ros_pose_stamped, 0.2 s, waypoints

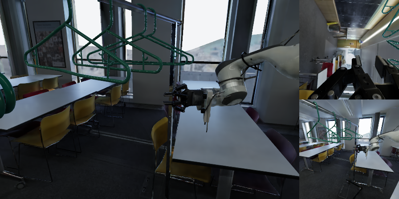R 627 247 495, 43 90 -1, -5 3 100, 32. Camera 56 728 710, 79 -55 -28, -57 -82 1
pose: {position: {x: 0.6267, y: 0.2469, z: 0.4950}, orientation: {x: 0.137, y: 0.697, z: 0.681, w: 0.177}}
gripper: {position: 0.0319}

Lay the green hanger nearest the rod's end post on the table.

pose: {position: {x: 0.6605, y: 0.2256, z: 0.4938}, orientation: {x: 0.130, y: 0.677, z: 0.696, w: 0.202}}
gripper: {position: 0.0317}
